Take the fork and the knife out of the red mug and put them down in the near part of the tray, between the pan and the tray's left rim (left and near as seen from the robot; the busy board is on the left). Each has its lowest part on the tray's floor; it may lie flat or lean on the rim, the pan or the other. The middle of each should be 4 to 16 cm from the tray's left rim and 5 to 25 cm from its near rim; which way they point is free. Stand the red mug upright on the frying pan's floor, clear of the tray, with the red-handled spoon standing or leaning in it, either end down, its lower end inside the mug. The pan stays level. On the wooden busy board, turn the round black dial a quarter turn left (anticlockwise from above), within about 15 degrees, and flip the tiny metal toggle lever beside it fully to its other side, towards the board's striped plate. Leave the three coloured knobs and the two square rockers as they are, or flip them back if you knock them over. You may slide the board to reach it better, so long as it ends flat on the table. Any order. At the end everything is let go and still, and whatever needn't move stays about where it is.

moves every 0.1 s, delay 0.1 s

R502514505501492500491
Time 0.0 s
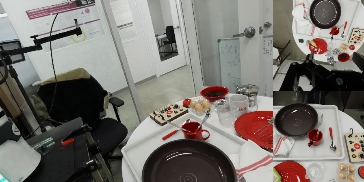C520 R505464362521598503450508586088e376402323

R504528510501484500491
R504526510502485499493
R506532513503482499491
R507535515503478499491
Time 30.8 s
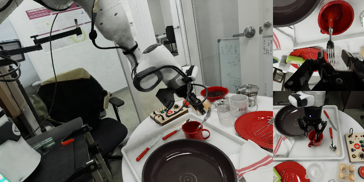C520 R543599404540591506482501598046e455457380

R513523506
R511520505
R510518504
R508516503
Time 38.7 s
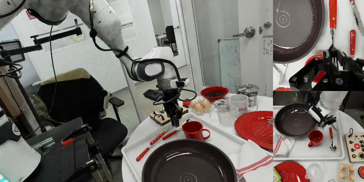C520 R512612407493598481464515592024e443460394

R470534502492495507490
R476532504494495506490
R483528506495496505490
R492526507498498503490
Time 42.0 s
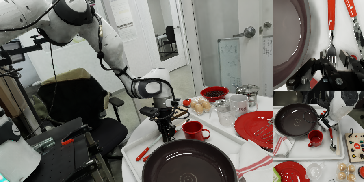C520 R499632407485594470456520588037e442477398

R501500498
R501500498
hold
hold
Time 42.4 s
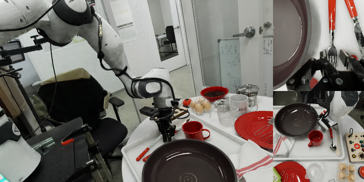C520 R499632407485594470456521587037e441477398

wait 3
R500485501
R501471501
R505456503502500498500
R507444504504500497500
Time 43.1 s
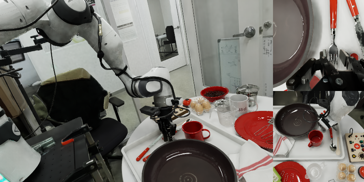C520 R501630407486594469456522587037e441476398

R513440505506501494500
R519440506507501492500
R526451508508500491500
R527464508508499491500
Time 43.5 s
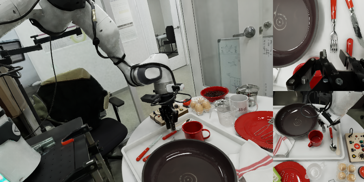C520 R509616411492596473459521589037e439466398

R526476507507499492500
R516486503505499495500
R514491502505499496500
R515493504505499496500
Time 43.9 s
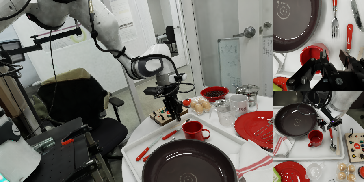C520 R517609413499597477461521590037e439462397

R517493505505499496500
R517493506505498496500
R516494505505498497500
R514495505504498497500
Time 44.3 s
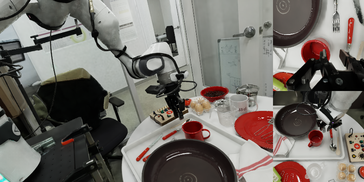C520 R520607414503598479462520590037e440462396

R513496504504498497500
R513497504504498497500
R513497504504498497500
R512498503504498498500
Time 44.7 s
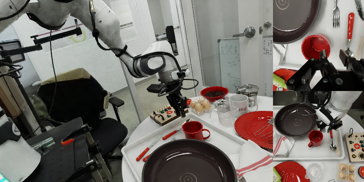C520 R523606416505598481462520590037e440462396

R509499502503498498500
R507500501503498499500
R506501501503498499500
R505501501503498499500
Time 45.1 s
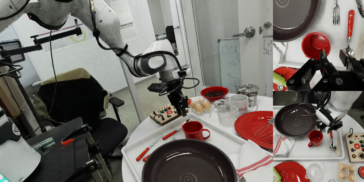C520 R524605416505598481462519591037e441462396

R505501501503498499500
R503501501
R501502501
hold
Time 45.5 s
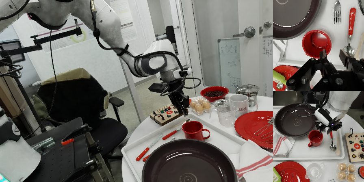C520 R526605416507598483461518590037e441462395

R498501501
R498500501
hold
hold
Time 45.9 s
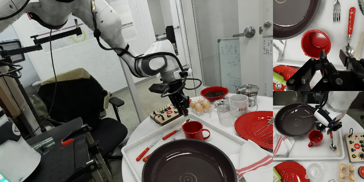C520 R526606416507599484461517590037e442462395

hold
R499498499
R499498499
R499499499
R499499499
R499499499
R499499499
R499499499
R499499499
R499498499
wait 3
R501511498
R502522497
R503530496
R504529497
R506529499
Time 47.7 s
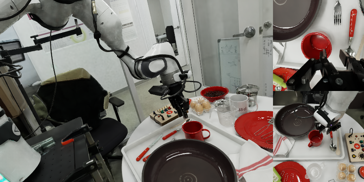C520 R525609415506598483461518590037e442463395

R508527502
R509526504
R510524505
R509523505
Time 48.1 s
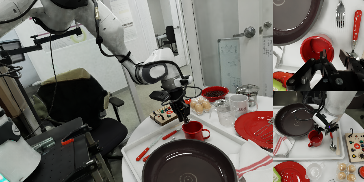C520 R525614413506598483461518590037e443467395

R509522504
R509521504
R508521504
R508519505
